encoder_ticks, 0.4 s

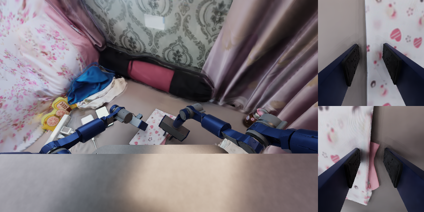R joints -59 102 48 -24 26 49 59, 428 -48 7, 2 20 -98, -53 -83 -18, 37. L joints -106 -102 129 -46 -13 48 -2, 494 110 8, 14 -31 -94, -54 -82 19, 36. Torso joints 13. Base. Camera 118 0 901, 50 1 -86, 0 -100 -1
1377,3209,2599,1773,2344,2609,2714,37,847,891,3513,1527,1904,2590,2028,36,13,0,0,2048

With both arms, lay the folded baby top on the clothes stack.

1385,3221,2617,1811,2338,2588,2699,0,841,886,3511,1542,1899,2580,2035,0,13,0,0,2048
